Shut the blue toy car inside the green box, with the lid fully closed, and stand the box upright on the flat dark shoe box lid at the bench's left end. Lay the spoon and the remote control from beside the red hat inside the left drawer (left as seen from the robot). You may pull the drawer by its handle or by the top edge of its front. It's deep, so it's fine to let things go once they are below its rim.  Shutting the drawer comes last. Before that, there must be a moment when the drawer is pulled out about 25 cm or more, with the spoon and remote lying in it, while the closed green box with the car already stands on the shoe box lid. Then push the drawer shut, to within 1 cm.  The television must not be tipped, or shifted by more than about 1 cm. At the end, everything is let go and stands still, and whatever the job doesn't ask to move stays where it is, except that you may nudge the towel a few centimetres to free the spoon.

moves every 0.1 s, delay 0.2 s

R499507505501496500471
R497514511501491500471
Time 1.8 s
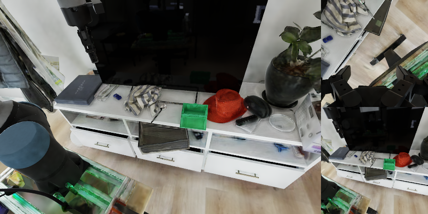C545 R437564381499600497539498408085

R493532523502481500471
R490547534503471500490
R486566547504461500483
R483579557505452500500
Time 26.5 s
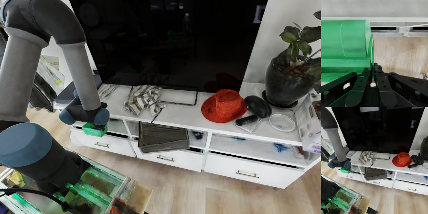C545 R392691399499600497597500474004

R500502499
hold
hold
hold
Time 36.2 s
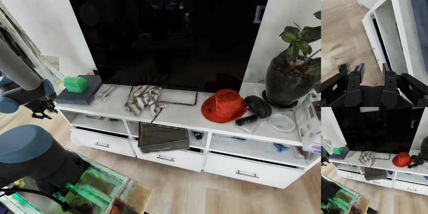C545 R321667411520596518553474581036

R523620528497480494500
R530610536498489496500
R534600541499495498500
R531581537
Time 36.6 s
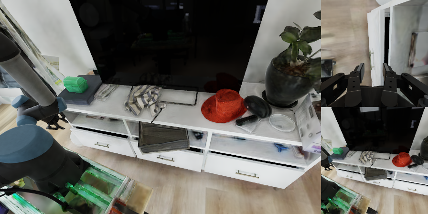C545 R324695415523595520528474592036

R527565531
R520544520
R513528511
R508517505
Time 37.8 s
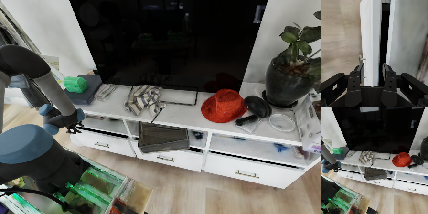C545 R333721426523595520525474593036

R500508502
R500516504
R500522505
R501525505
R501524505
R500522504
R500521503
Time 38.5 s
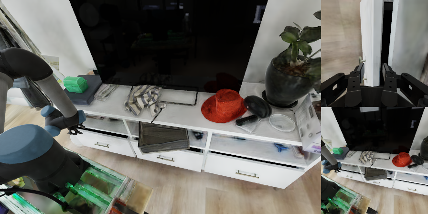C545 R333725427523595520525474593036

R500520503
R500515503
R500510502
R499506499499500500500
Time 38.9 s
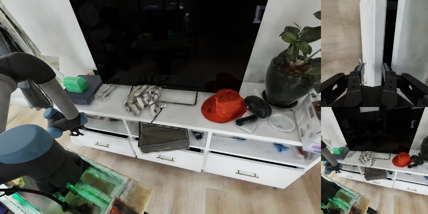C545 R334730427523595520525474593036

R498503496
R497501491497500500500
R496501486496500499500
R493500476493500499500
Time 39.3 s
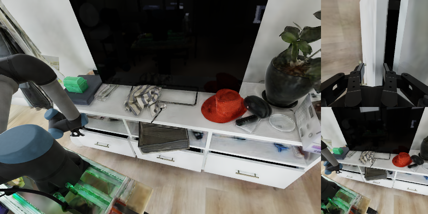C545 R333732427523595520525474593036

R491499468491500498500
R487497452487501498500
R483496438483501497500
R479495425480501497500
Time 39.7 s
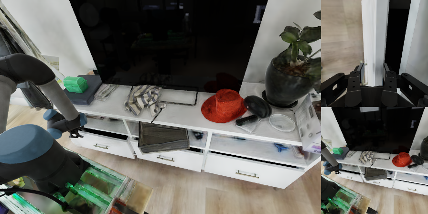C545 R332732423524596516525478594036

R477495416477500496500
R476494411476500496500
R475494408475500495500
R475494407475499495500
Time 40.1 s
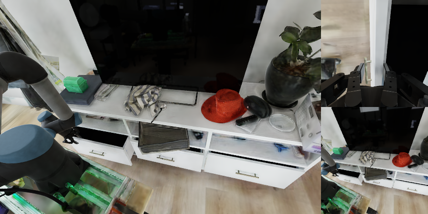C545 R328732407526596501526492596036

R475493407475499495500
R476493409475498495500
R476493412476498496500
R480494426479498496500
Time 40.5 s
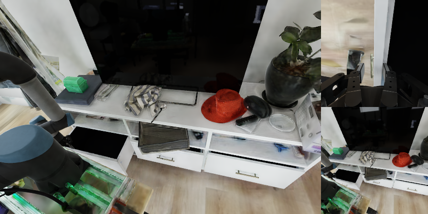C545 R322731386530594482525511596036

R483494439483499497500
R488495459489499498500
R492496475493499499500
R495496487496500499500
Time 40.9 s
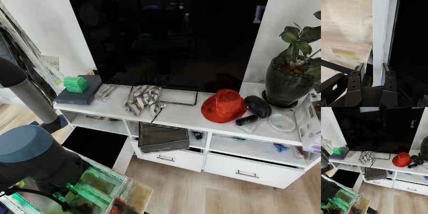C545 R317730367533588466525527593036

R497497494
R497497498
R498497499
R498498500
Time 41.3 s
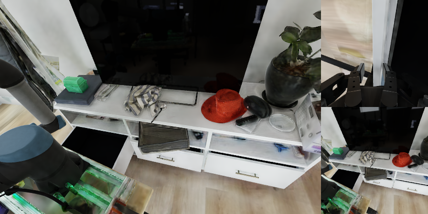C545 R316730362533586462525531592036

R498498500
R498499501
hold
hold
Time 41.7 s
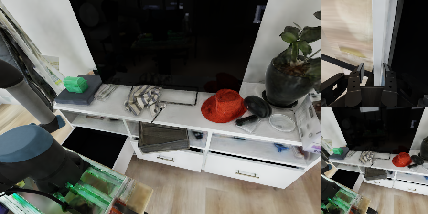C545 R316730362534586461525531592036

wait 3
R498493507
R496485512
R498469526504501501500
R502454539507503501500
R513439554513506502500
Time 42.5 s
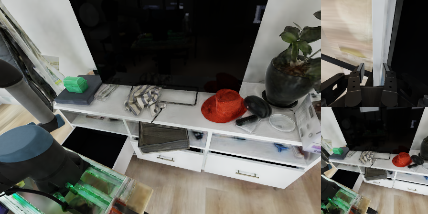C545 R315728363534586462525531592036

R524428566519509502500
R534421573523511502500
R540416577526513503500
R547413575527515503486
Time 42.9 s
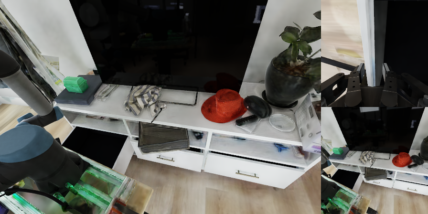C545 R316715375531590468528523593036

R553410572527517504486
R560409563523526505486
R566407555519534506490
R572407546515541508500
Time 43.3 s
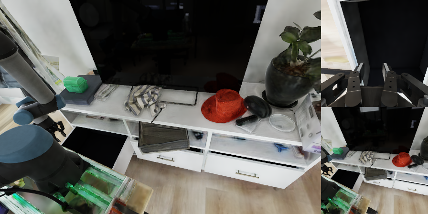C545 R326694393525596485539504592030

R576407538513545510500
R580409532511548511500
R584411527510549511500
R591419522510550511500
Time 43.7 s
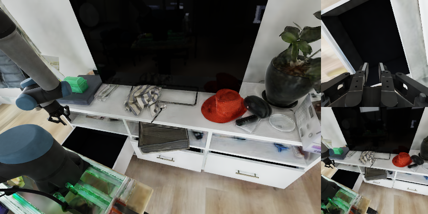C545 R343672405516598493565495576022

R597426517509551511500
R606440511507547509500
R613452505505544506500
R619469498503540503500
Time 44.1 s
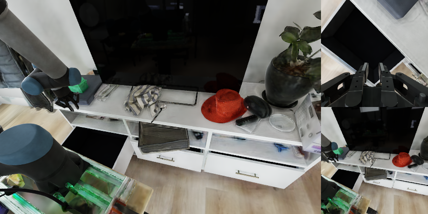C545 R364651412504600497590497543022

R622482492501537501500
R624493488500535501500
R625500485500534500500
R626504484500534500500
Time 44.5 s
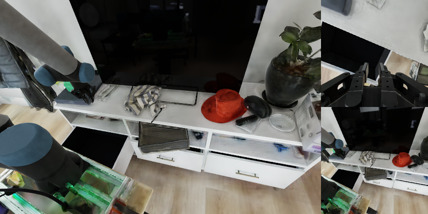C545 R391642413500600500600500510022

R626506483500533500500
R626508483500533500500
R626510483500533500500
R624518481500530500500
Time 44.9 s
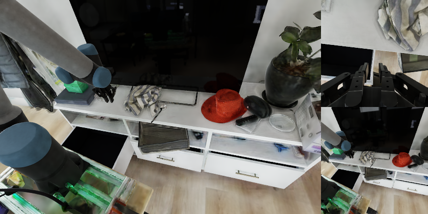C545 R421642410500600500598500482022

R623525480500528500500
R614534478500522501500
R605540477500518501500
R585538480500513501500
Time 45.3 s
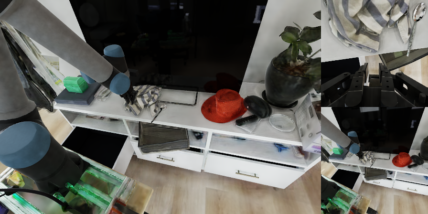C545 R451645406500600500590500457022

R567534482500509500500
R544525487499506500500
R527517492499503500500
R515511495
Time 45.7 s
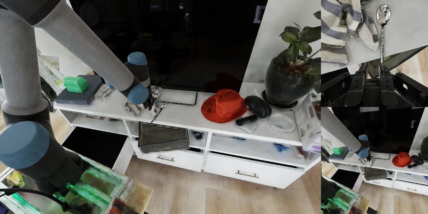C545 R472653401500600500585501447022

R508507497
R504505498
R503504498
R502503498
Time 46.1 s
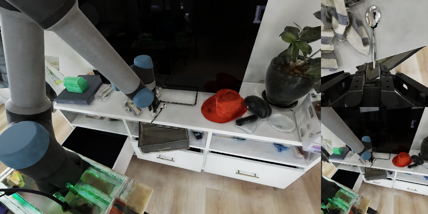C545 R477656400500600500584500445022

R501502498
hold
hold
hold
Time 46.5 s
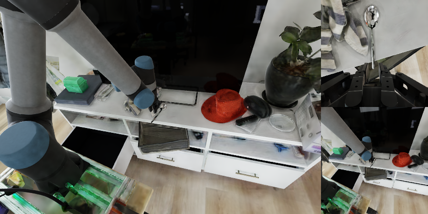C545 R477657400500600500584500445022

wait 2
R495507495502500499494
R491514490505499497494
R485527484508498496494
R481539478510497494490
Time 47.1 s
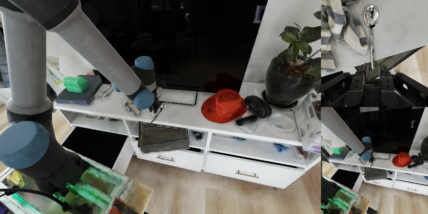C545 R477657399500600500584500445022

R483542481508498495500
R487541486506498496500
R491533491503499498500
R495526496
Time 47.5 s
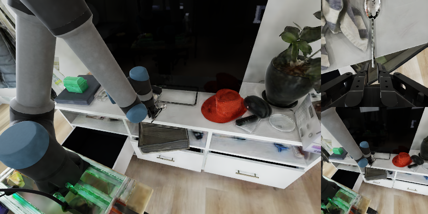C545 R474665395504600507584500447014

R497517498
R498510499
R499506500501500500488
R499503500501500500488
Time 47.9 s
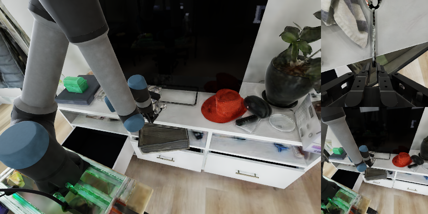C545 R472672393506599508585500447012

R500502500501500500488
R500501500
R499501500500500501493
R499500500500500501493
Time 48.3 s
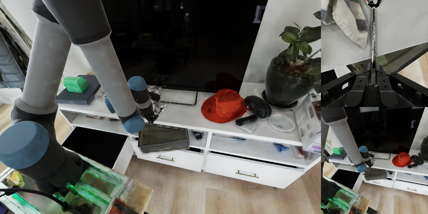C545 R472673393506599509585500447007

R499500500500500501493
R499491500
R499481500
R496464501
R493449501499499500493
R487434502499497501493
